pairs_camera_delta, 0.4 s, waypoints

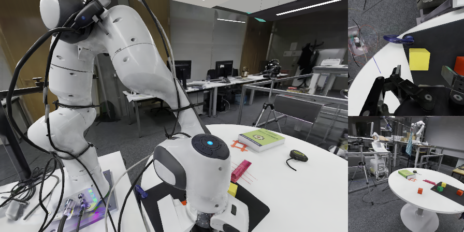R 76 368 388, 2 93 37, -30 -34 89, 86. Camera 575, -3 -93 -37

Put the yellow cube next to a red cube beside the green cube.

position x=+2 y=+11 z=+6 rotation rx=+0.1 ry=+0.0 rz=+0.1
